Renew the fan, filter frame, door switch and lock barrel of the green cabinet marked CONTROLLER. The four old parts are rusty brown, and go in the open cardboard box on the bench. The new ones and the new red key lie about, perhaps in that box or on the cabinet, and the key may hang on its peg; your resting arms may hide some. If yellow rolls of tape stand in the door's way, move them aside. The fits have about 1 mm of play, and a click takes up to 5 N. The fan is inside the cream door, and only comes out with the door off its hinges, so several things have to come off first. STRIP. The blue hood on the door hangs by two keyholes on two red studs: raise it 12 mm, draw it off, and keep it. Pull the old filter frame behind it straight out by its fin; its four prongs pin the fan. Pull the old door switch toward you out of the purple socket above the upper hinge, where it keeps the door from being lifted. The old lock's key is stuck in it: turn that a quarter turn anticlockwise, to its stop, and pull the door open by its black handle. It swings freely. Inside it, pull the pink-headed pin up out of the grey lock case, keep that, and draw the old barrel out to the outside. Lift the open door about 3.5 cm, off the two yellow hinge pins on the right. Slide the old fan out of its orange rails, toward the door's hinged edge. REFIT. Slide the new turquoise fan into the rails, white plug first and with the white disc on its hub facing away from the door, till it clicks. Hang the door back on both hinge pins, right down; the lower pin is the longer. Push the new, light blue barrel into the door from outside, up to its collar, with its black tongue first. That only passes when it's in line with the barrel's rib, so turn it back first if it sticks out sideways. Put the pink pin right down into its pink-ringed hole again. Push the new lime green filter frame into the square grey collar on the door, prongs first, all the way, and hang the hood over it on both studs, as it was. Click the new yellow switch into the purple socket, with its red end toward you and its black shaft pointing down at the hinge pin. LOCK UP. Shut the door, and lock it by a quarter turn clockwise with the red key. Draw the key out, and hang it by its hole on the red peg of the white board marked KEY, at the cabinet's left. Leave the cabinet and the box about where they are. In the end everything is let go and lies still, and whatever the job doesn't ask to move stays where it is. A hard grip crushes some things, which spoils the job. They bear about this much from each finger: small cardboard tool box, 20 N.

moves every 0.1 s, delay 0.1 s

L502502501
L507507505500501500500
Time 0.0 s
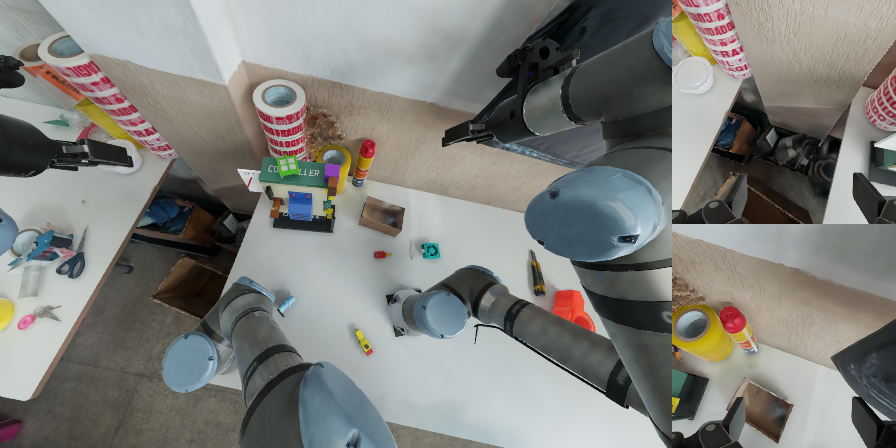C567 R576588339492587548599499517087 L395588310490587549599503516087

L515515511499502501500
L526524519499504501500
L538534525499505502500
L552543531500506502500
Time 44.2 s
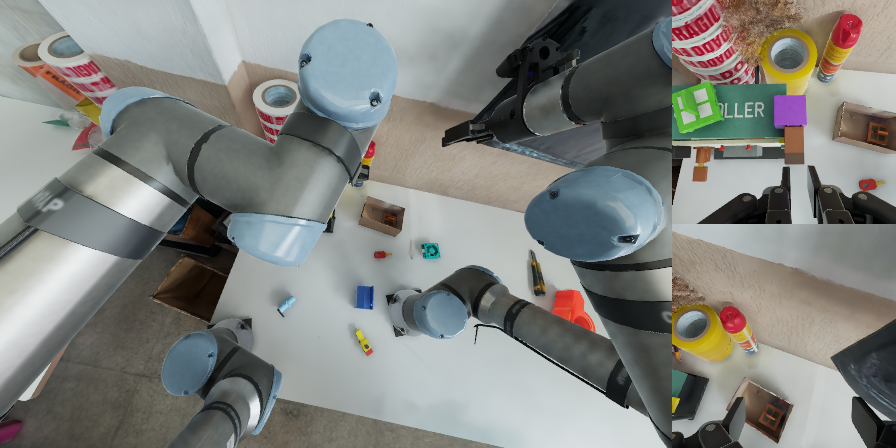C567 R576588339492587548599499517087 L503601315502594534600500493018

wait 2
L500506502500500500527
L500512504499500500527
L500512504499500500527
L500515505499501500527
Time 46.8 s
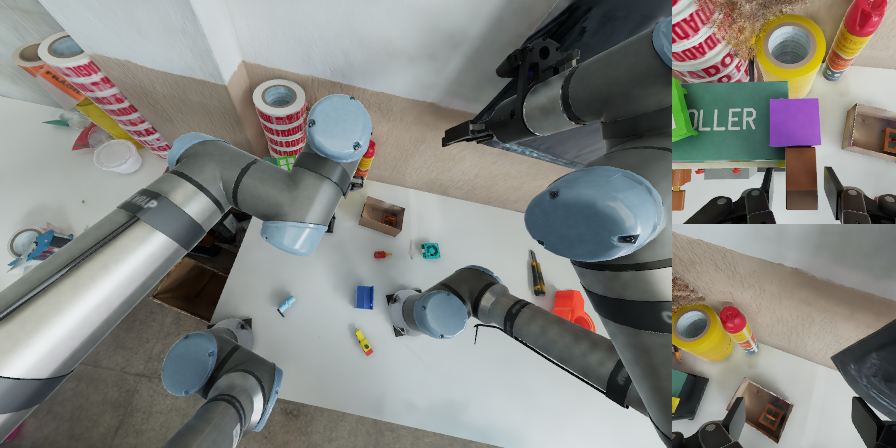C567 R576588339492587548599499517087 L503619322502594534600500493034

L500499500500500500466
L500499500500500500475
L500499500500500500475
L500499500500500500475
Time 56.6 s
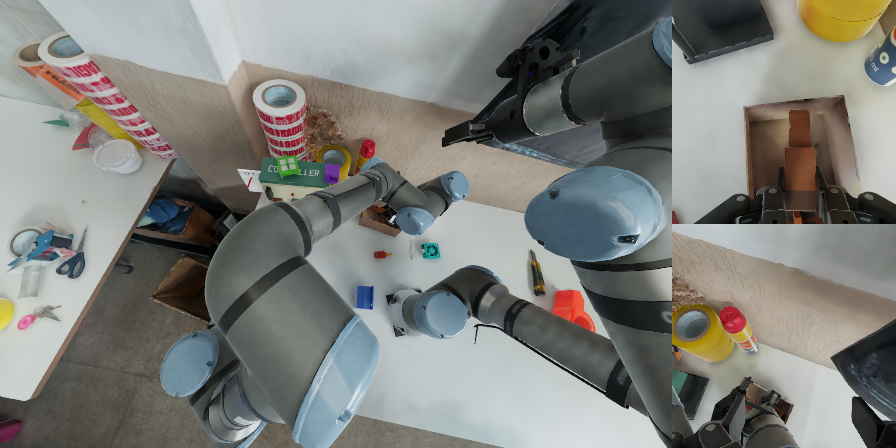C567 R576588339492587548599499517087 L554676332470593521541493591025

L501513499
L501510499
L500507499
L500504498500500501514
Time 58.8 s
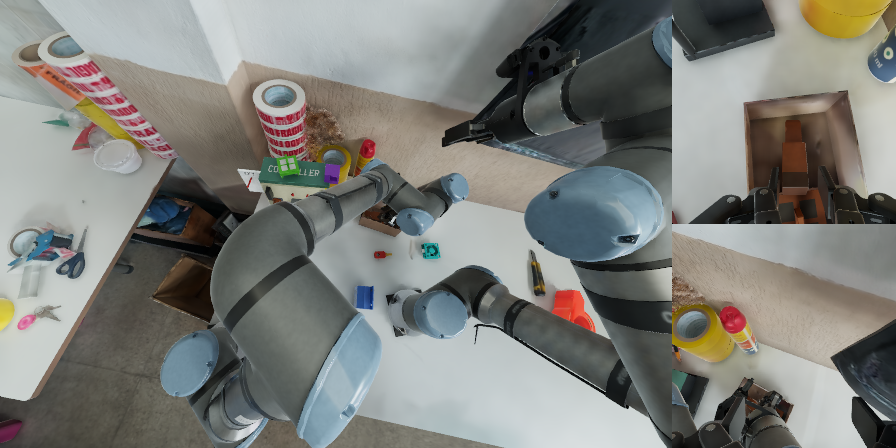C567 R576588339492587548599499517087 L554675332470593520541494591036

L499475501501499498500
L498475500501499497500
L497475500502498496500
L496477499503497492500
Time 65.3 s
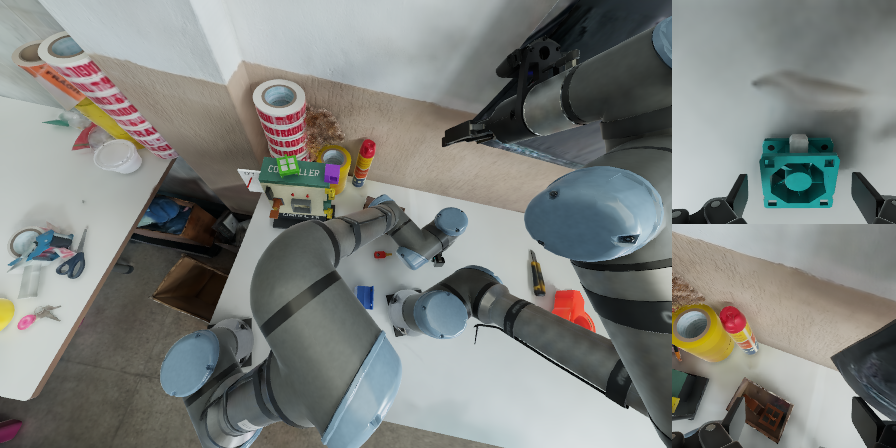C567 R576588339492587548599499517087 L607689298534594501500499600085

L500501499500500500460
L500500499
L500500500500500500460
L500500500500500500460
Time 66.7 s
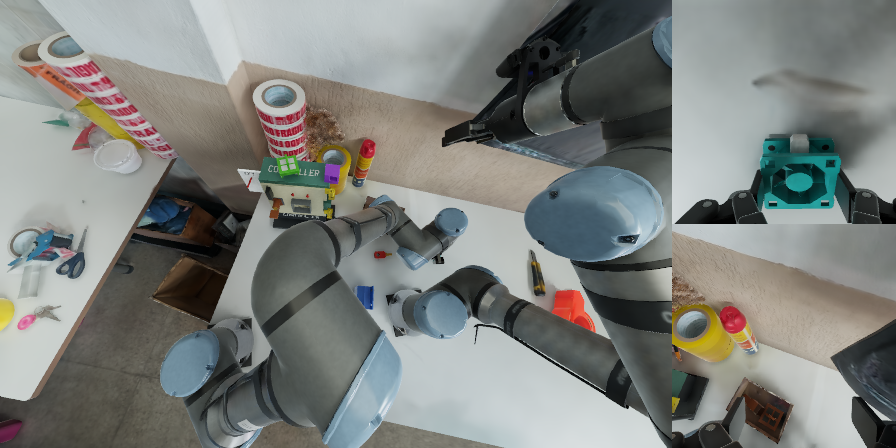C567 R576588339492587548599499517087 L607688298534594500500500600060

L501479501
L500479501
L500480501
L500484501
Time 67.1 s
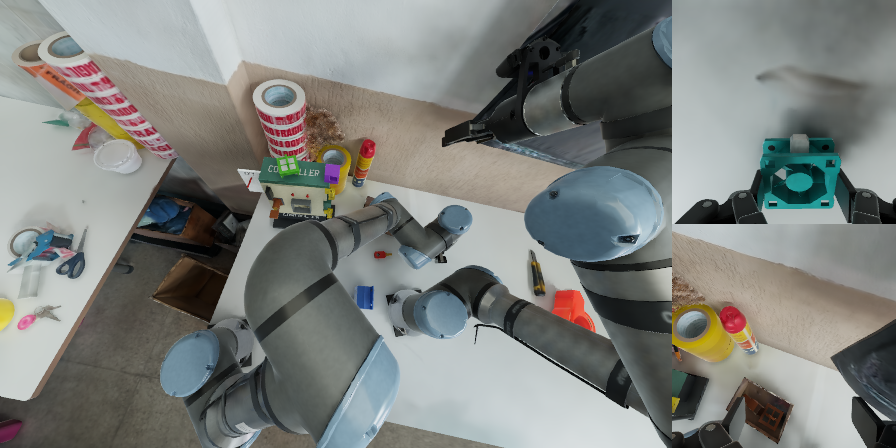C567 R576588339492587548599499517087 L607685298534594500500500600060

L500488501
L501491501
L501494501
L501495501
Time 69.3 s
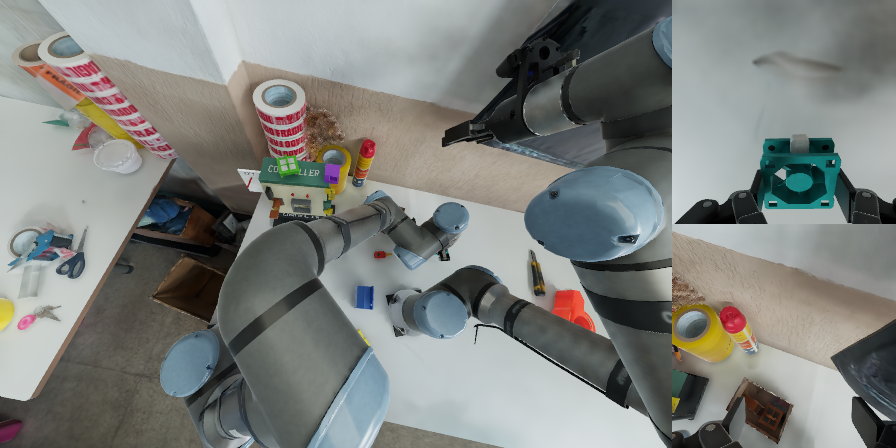C567 R576588339492587548599499517087 L607671300550587507498493600060

L485423500512501470490
L479416495513501469490
L472411490515502468490
L466408483516503467490
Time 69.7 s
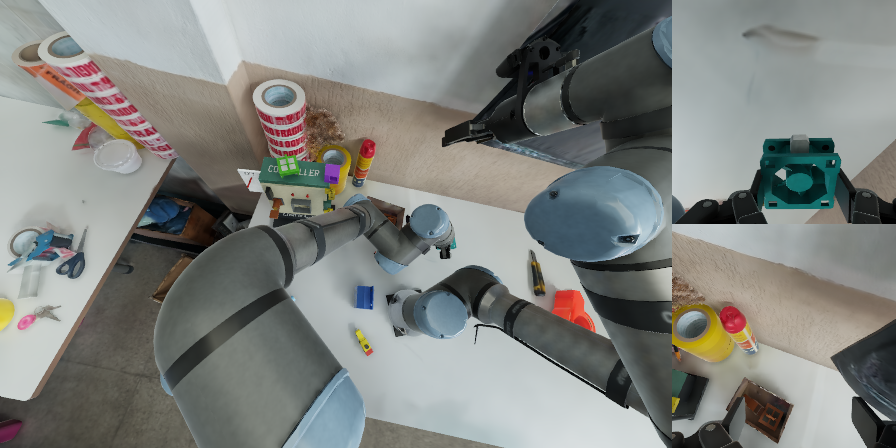C567 R576588339492587548599499517087 L603655300567573514497484599060

L460408477517504468490
L455410471518504469490
L451414466518505470490
L449420462518505473490
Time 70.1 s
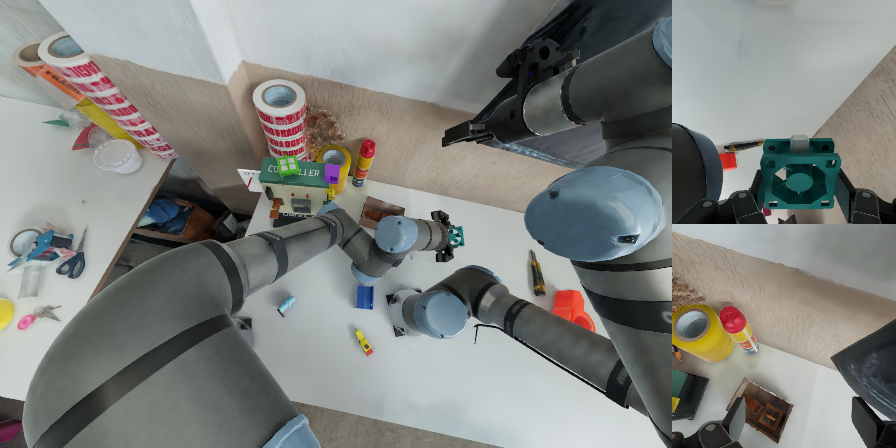C567 R576588339492587548599499517087 L594634294584550520494472596060

L450428459518505475490
L452437459516505478490
L457447462515504482490
L464458467512503486490
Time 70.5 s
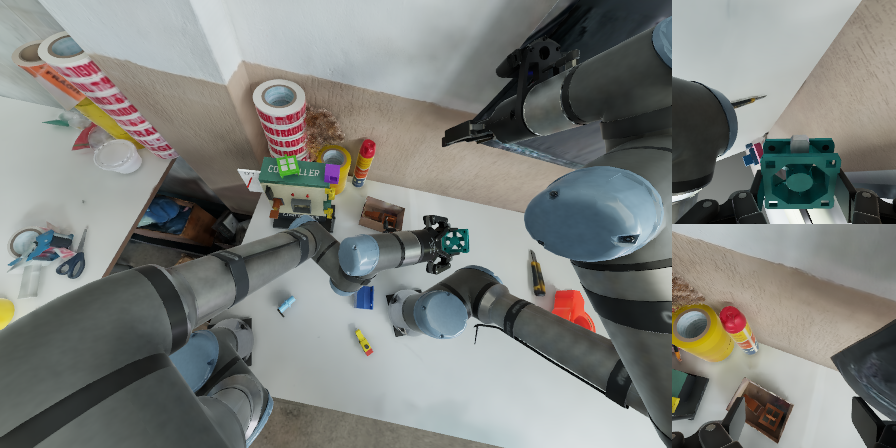C567 R576588339492587548599499517087 L583617285593529523491460591060

L473469475509502490490
L482480483506501493490
L490487490504501496490
L495492495502501498490
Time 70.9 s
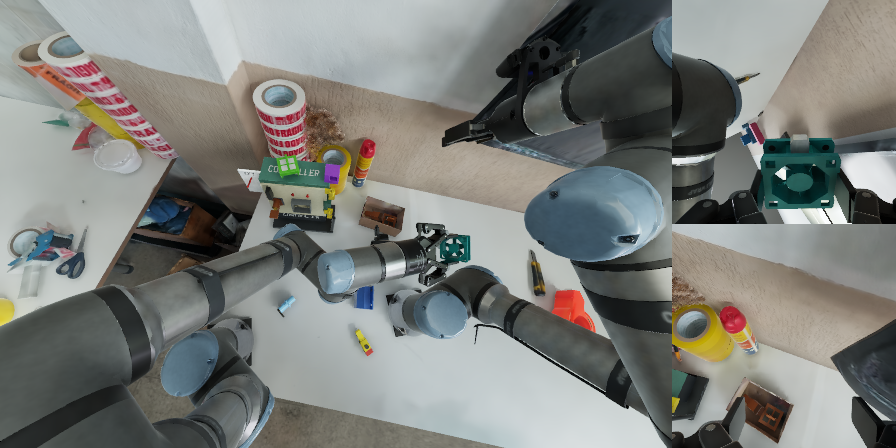C567 R576588339492587548599499517087 L577611279595520523489454588060

L497495498
L498496499
L499497499
L499498500
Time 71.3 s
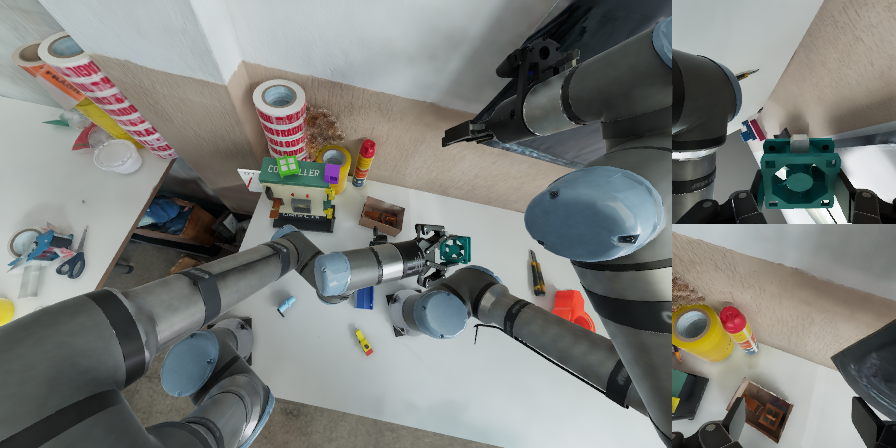C567 R576588339492587548599499517087 L576610278595520522489453588060

hold
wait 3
R503502496498500500500
R510507486492502501500
R519513470484504504500
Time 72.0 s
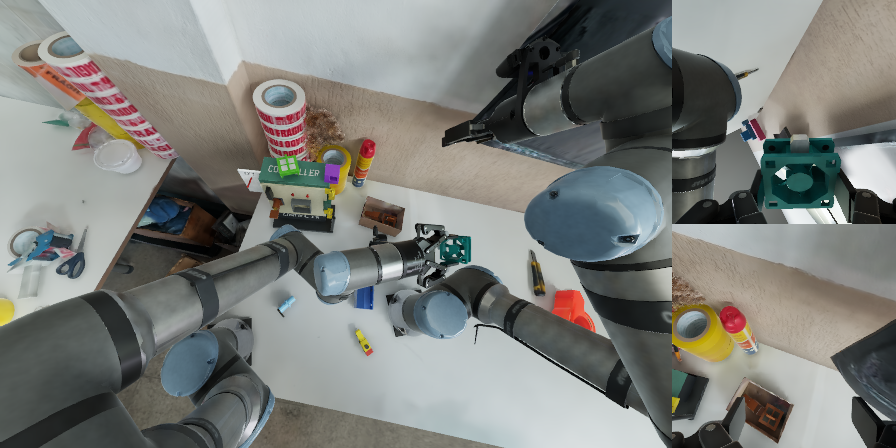C567 R576589339492588548599500517087 L576610278596519522489453588060

R526516451474507507500
R530517432467511512500
R528512418462514517500
R522504411460517521500
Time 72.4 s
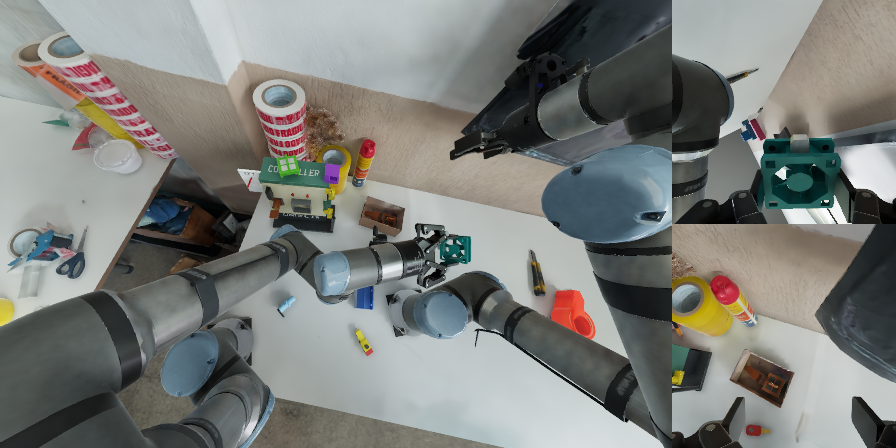C567 R583593326489595528599508510087 L576610278595519522489453588060

R514495413463518523500
R506488423468518523500
R500487441476515519500
R498489462484511513500
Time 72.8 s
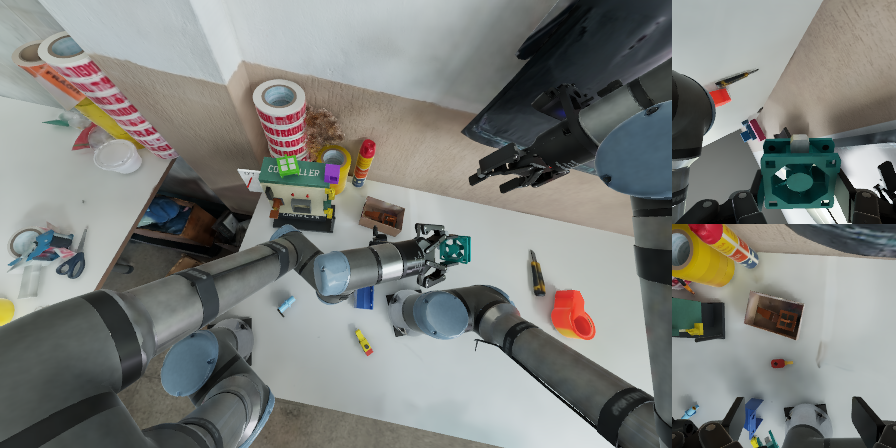C567 R587592306474597501596526490087 L576610278595520522489453588060

R498492478491506508500
R499495489495503504500
R499497495498502502500
R500499498
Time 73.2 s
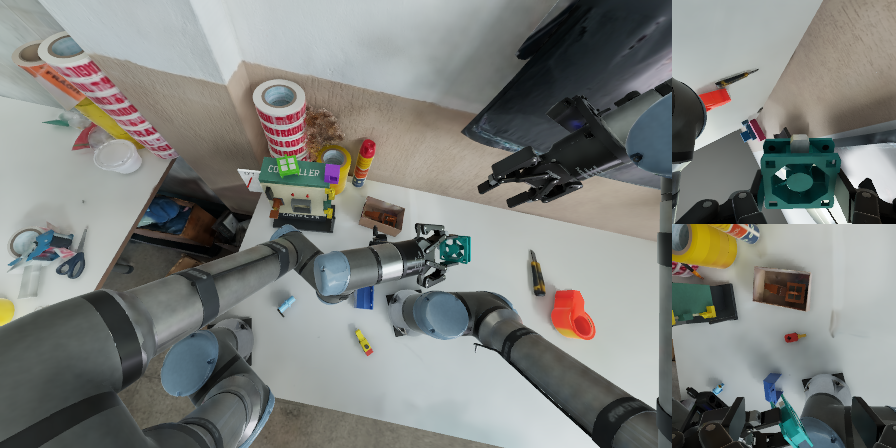C567 R586590301468595495594531483087 L576610278595520522489453588060

hold
hold
R501505498497500501500
R503520491489500505500
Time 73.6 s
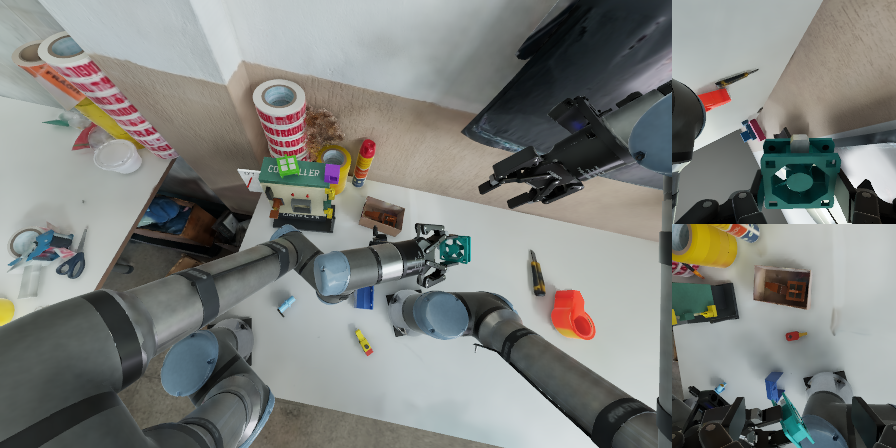C567 R586590301467594494593531482087 L576610278595520522489453588060

R506539480477502511500
R508557467464504520500
R507566454454509531500
R504563446448515543500
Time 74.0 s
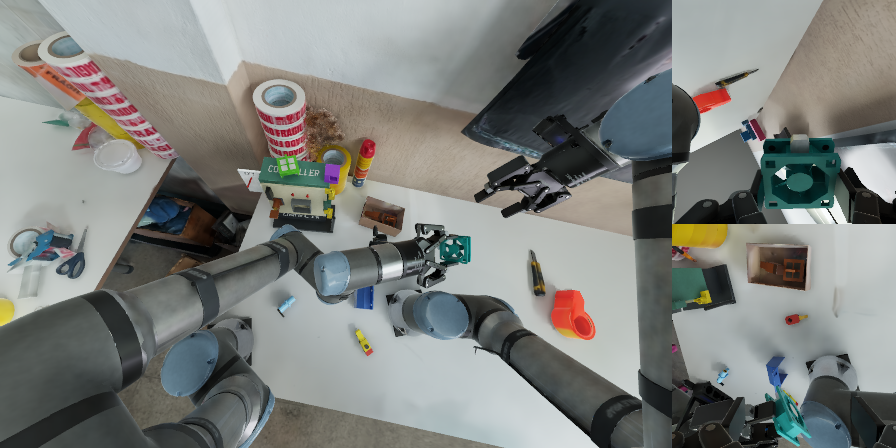C567 R588602294454584472588537470087 L576610278595520522489453588060

R500551446448523554500
R497534453451531561500
R497518467458538563500
R500506481465541560500
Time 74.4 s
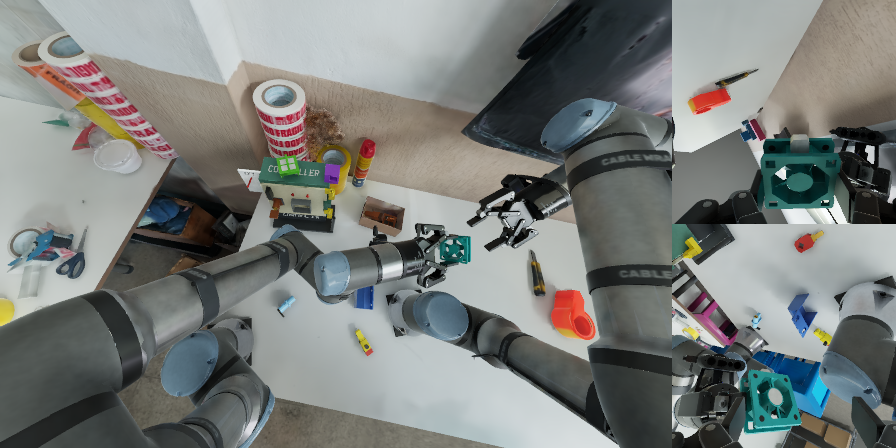C567 R588612283422545457562549439087 L576610278595520522489453588060

R505499493473540551500
R507497500480533538500
R506498502488522525500
R504499502493513514500
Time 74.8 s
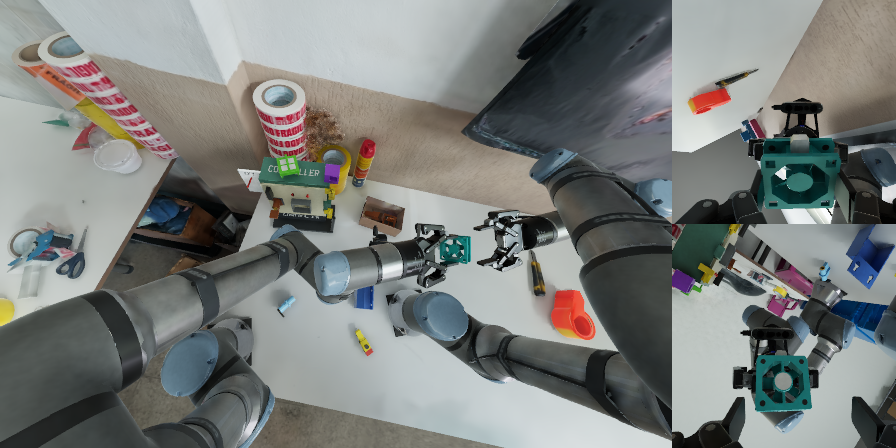C567 R589612281402501480518549415087 L576610278595520522489453588060

R502500501497507507500
R501500500498503503500
hold
hold
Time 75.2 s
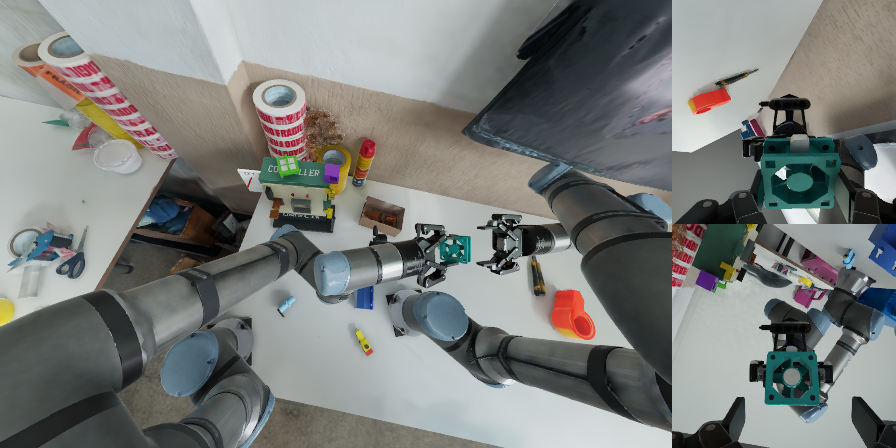C567 R590612281401495486510547412087 L576610278595520522489453588060

R494500499500500500492
R488500499500499500492
R487500499500499500492
R485499499
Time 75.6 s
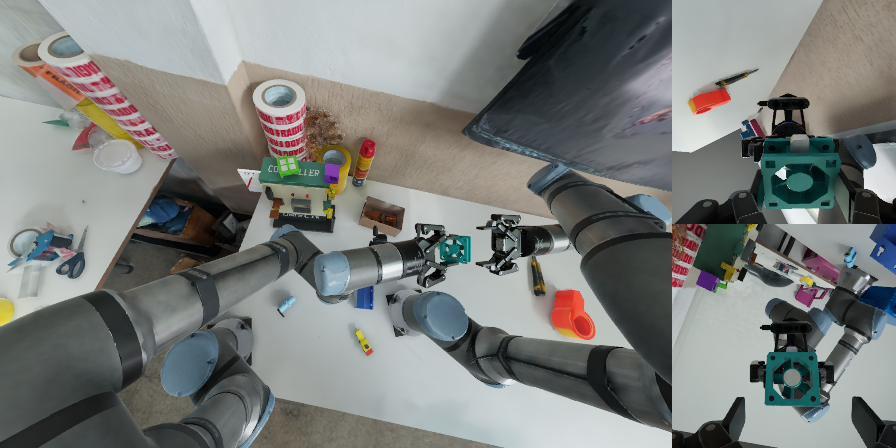C567 R588612281401495486510546412083 L576610278595520522489453588060

R484499499
R484499500
R484499500
R485499500500499499500
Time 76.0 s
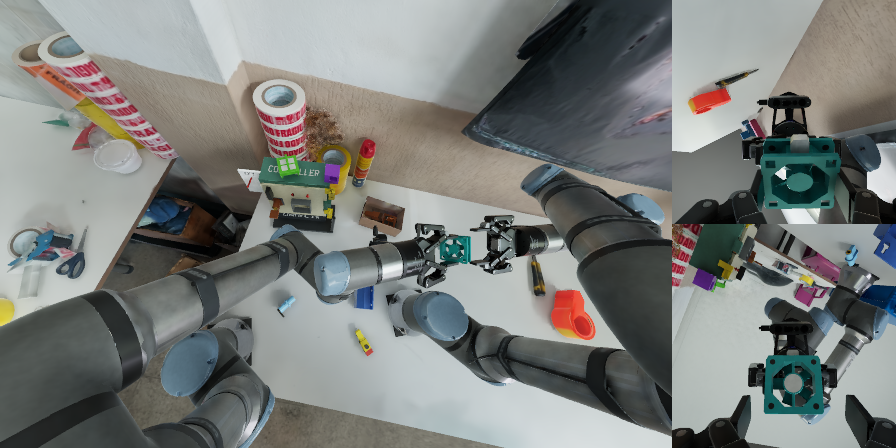C567 R585612281401494486510546412079 L576610278595520522489453588060

R488499500
R489499499
R489499499
R490499499
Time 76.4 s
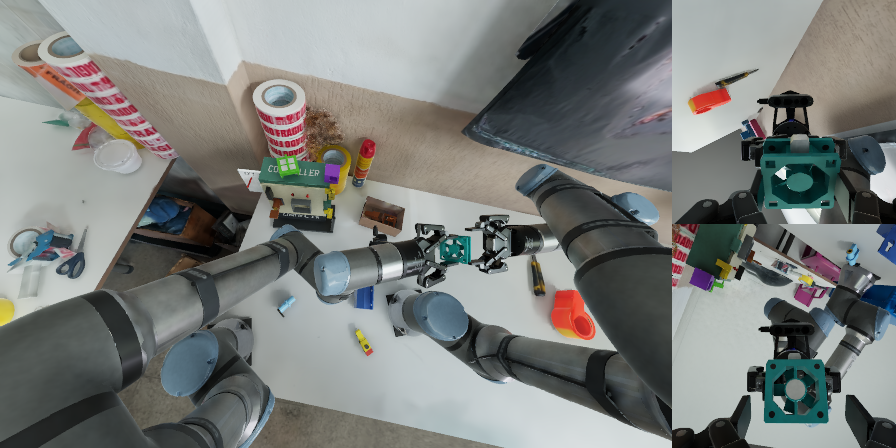C567 R582612281401495485511546412079 L576610278595520522489453588060

R490499499
R491500499
R492500499
R492500499
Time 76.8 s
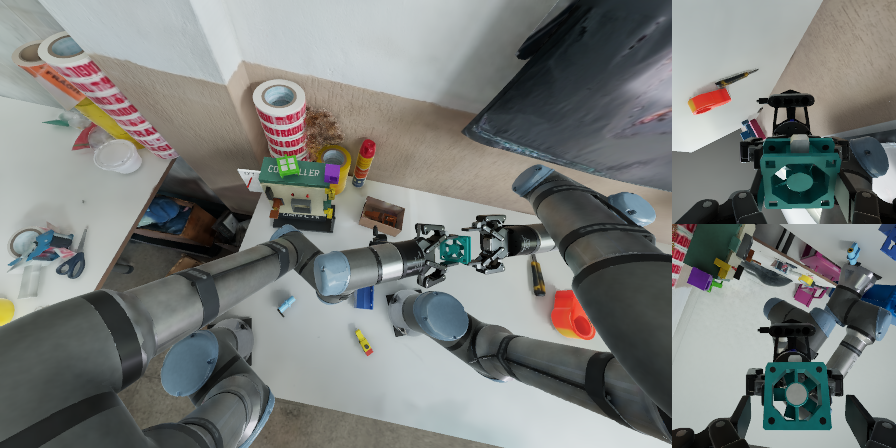C567 R580612281401495485511546412079 L576610278595520522489453588060

R493500499
R494499499
R495499499
R495499499
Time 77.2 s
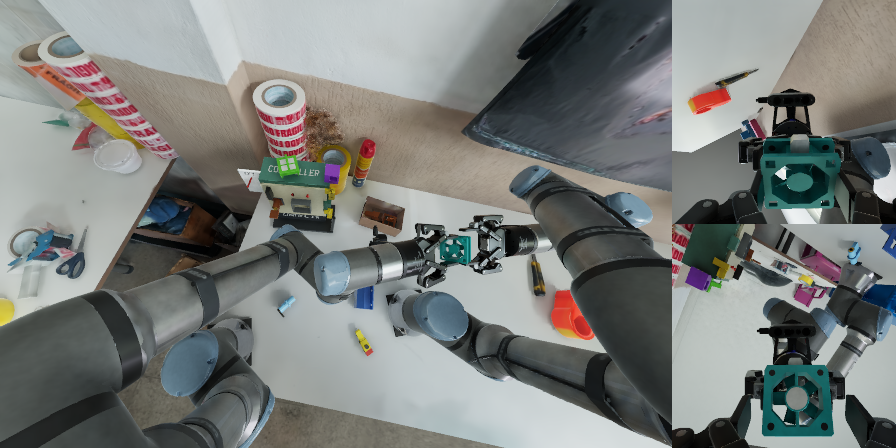C567 R578612281401495485511546412079 L576610278595520522489453588060

R496499499
R495500499
R495500499
R495500499
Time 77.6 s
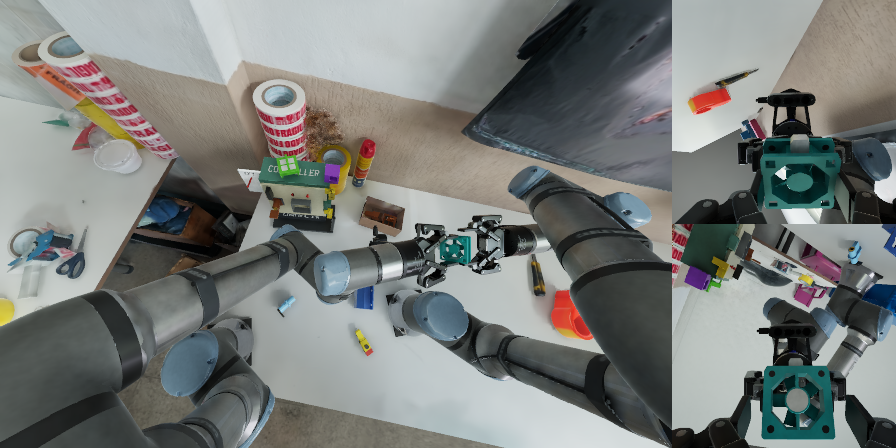C567 R577612280401495485511546412079 L576610278595520522489453588060

R495499499
R496499499
R496499499
R496500499
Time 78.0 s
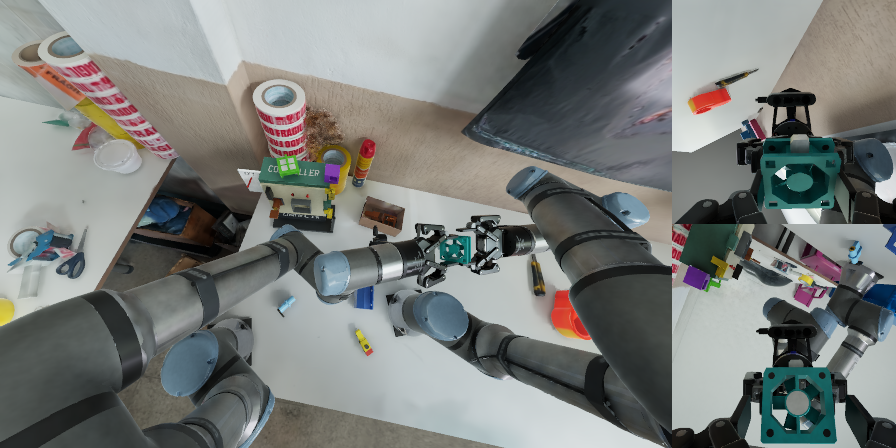C567 R576612280401495485511546412079 L576610278595520522489453588060

R495500499
R496500499
R497500499
R498499499
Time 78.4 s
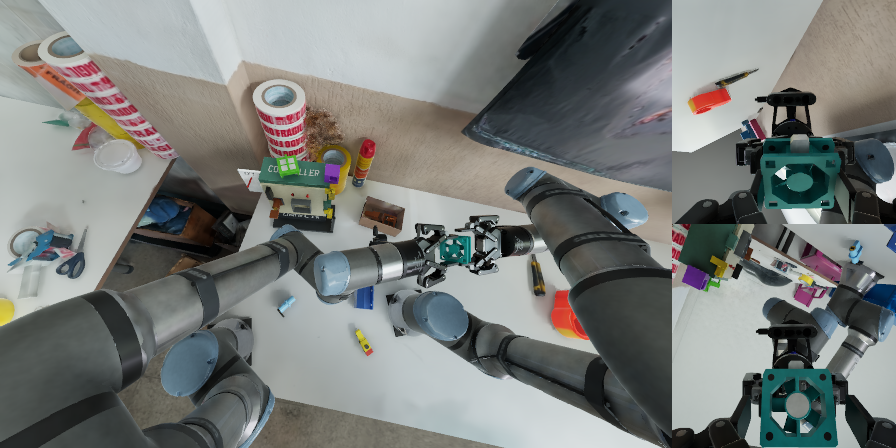C567 R575612280401495485511546412079 L576610278595520522489453588060

R499499499500499499460
R499499499500499499460
R500500499500499499460
hold
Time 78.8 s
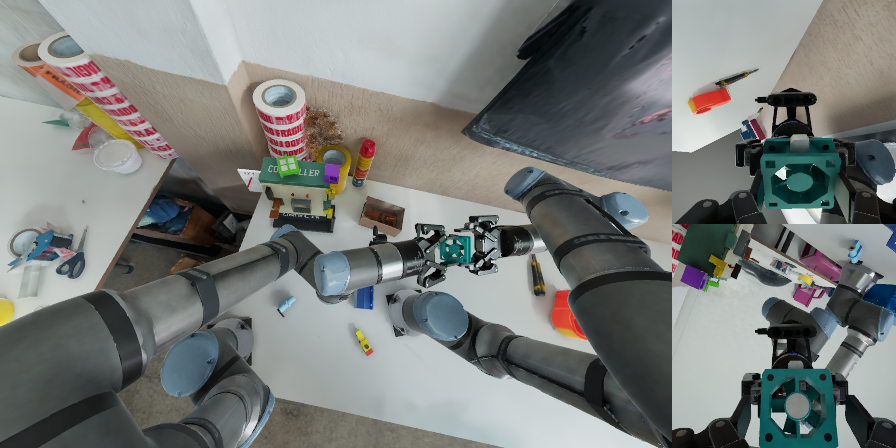C567 R575611280401495485512546412070 L576610278595520522489453588060

R501500500500500500460
R501500500500500500460
R501500500500500500460
R501500500500500500460
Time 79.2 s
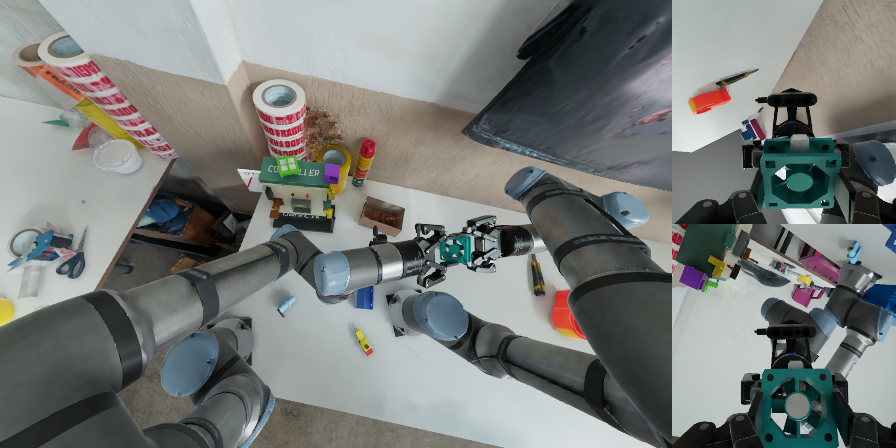C567 R575611280401496484512546412060 L576610278596520522489453588060

hold
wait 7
L500500500500499500518
L500500500500499500518
L500500500500499500518
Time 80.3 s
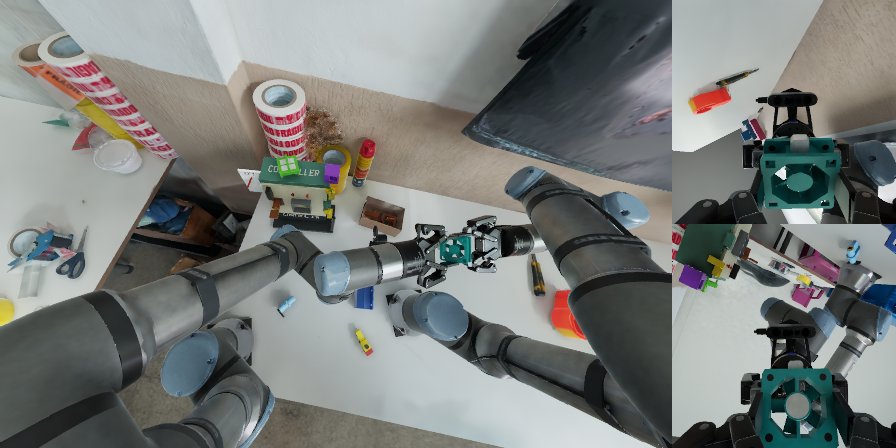C567 R575611280401496484512546412060 L576610278595520522489453588060

L500500500500500500518
L500500500500500500516
hold
hold
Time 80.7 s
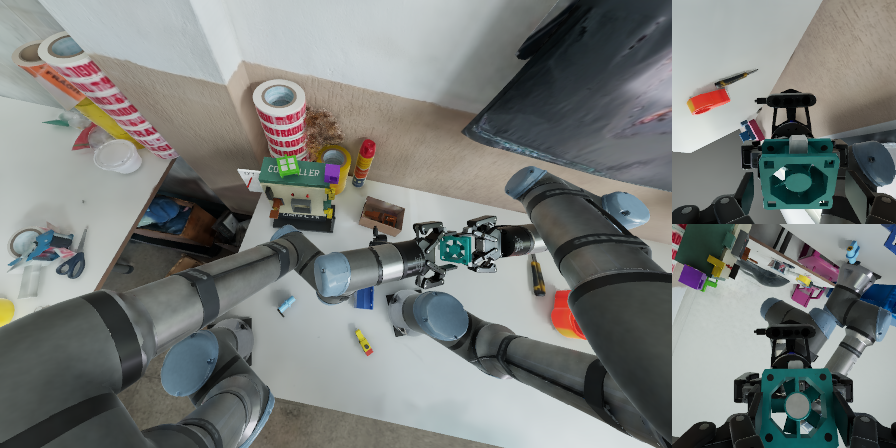C567 R575611280401496484512546412060 L576610278595520523488453588077

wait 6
L496500500
L492499499
L490498499
L488498499
L488498499
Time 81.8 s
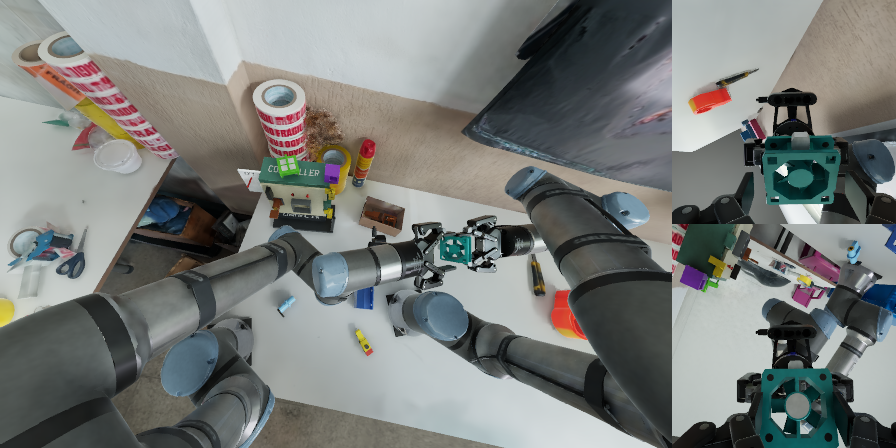C567 R575611280401496485512546412060 L574609278595519523489453588077

L489498499
L489498499
L490498499
L491499499
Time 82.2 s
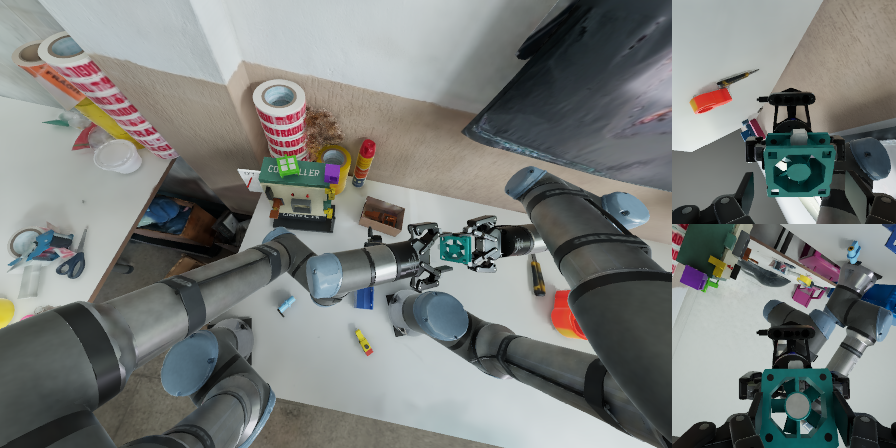C567 R575611280401496485512546412060 L572609277595519523489453588077

L492499499
L493499499
L493499499
L494499499
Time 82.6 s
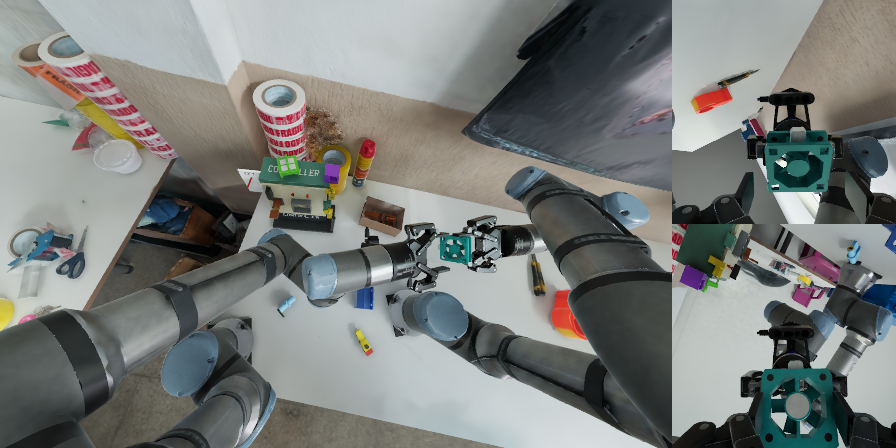C567 R575611280401496484512546412060 L570608277595519523489453588077

L494499499
L494500500
L495500500
L495500500
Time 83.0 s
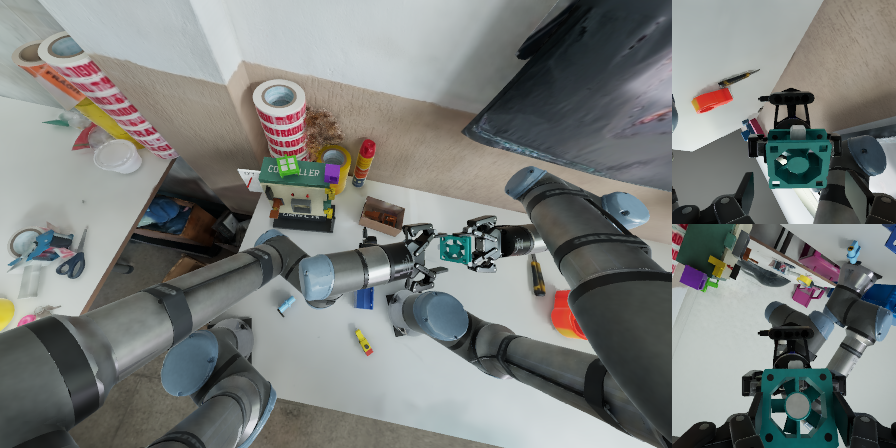C567 R575611280401496484512546412060 L569608276595519523489453588077

L495500500
L496500500
L497497500
L498494501
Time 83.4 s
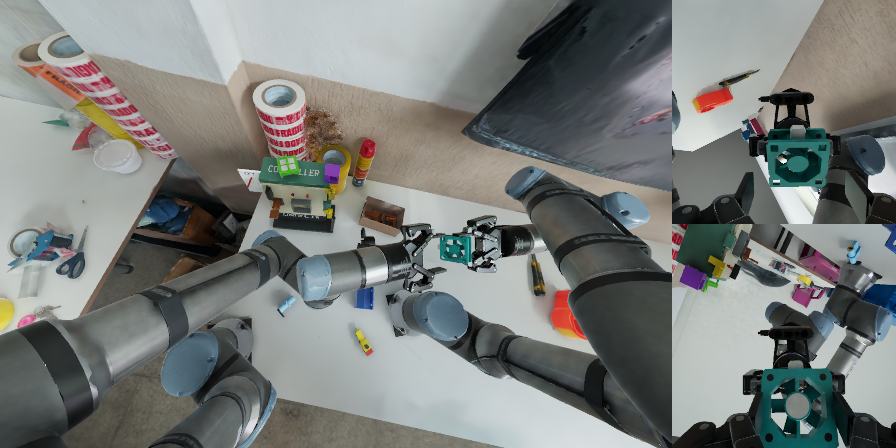C567 R575611280401496484512546412060 L568608276595519523489453588077

L499494501
L499495501
L500496501
L500498501
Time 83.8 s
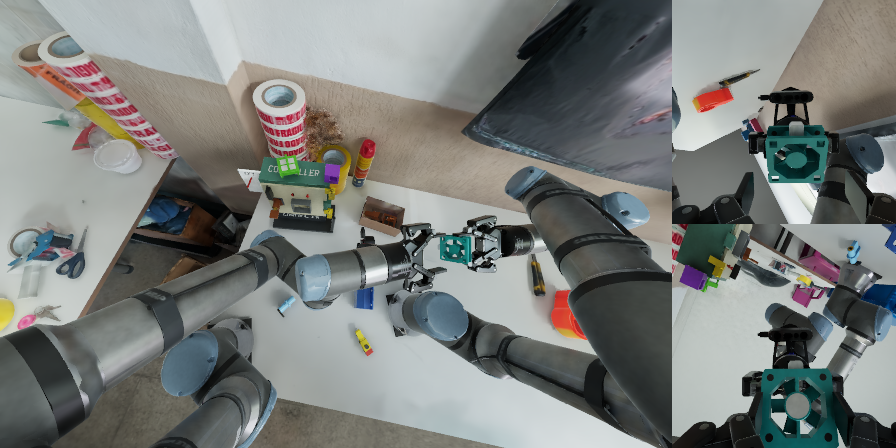C567 R575611280401496484512546412060 L568607276595520522489453588077

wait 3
R500502500502500500490
R500506499506499499490
R500514497513497498490
R500523496521494497490
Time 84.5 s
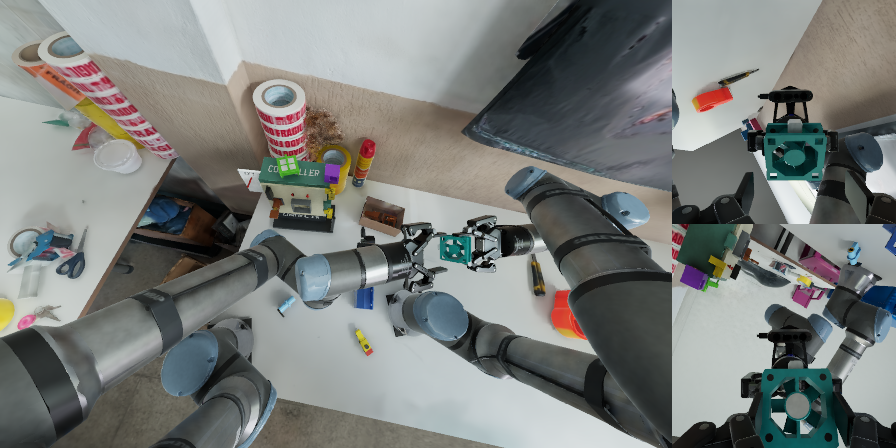C567 R575612280401497484512548413060 L568607276595520523489453588077

R501533494530491496490
R502543494539489495490
R504552494547486494490
R506561495554482494490
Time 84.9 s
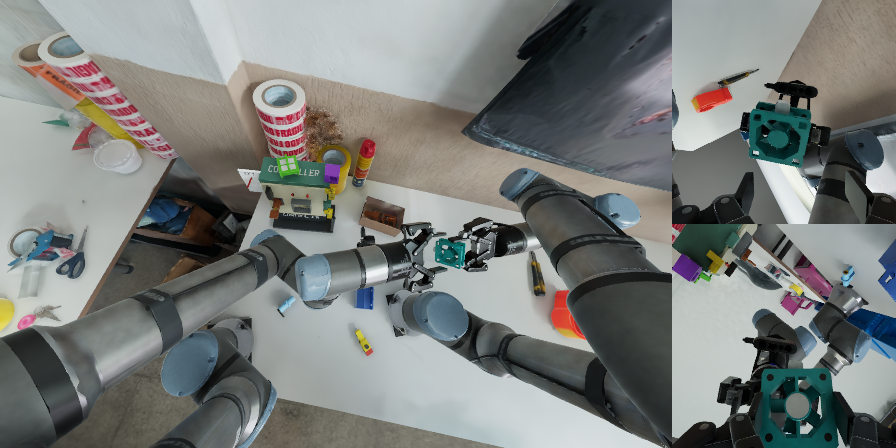C567 R576620279403505477520569430060 L568607276595520523489453588077

R508567497559479494490
R511572500564475495490
R514576505567471495490
R517578510569468496490
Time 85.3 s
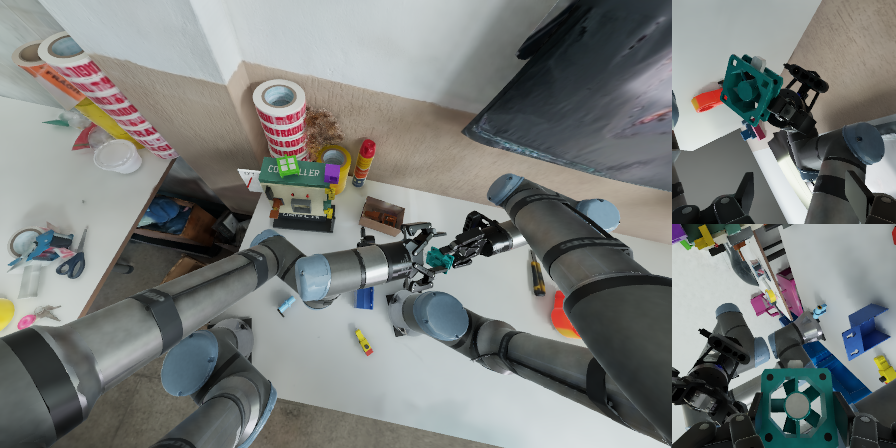C567 R578639278410526466533593484060 L568607276595519523489453588077

R520578515570464496490
R522576521570462496490
R524573526569459496490
R525568531567457496490
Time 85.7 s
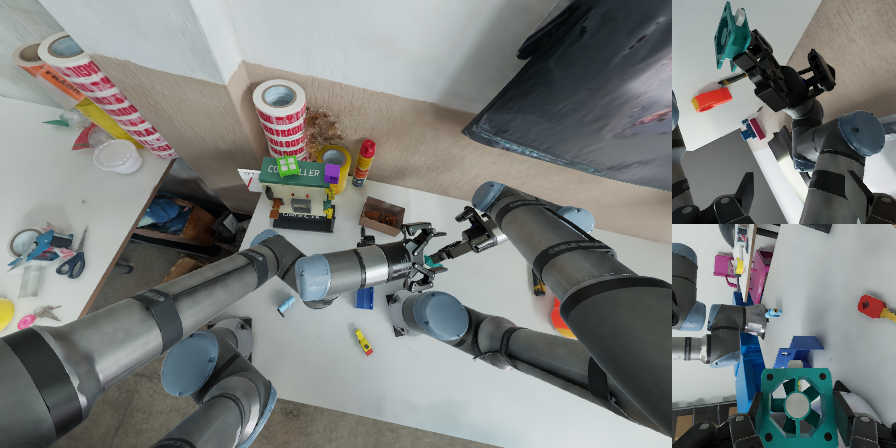C567 R583655282420547463532586541060 L568607276595519523489453588077

R525563535564456495490
R525556538560456495490
R524549539556457494490
R522541539551459494490
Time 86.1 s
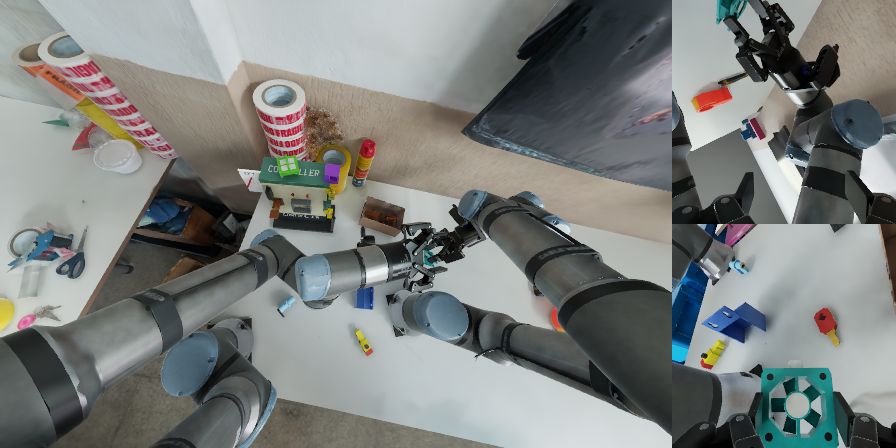C567 R588670291435569468510550586060 L568607276595519523489453588077

R519534538546462494490
R517527535539466494490
R514521531533471494490
R511516525526477495490
